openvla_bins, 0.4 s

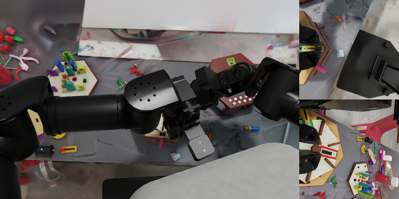R 52 22 800, -77 29 57, -14 -94 30, 20. L 88 109 774, 7 46 88, -92 37 -12, 9. Camera 914, 0 -31 -95

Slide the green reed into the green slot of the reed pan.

128 128 128 128 128 128 0 127 126 129 128 128 128 0
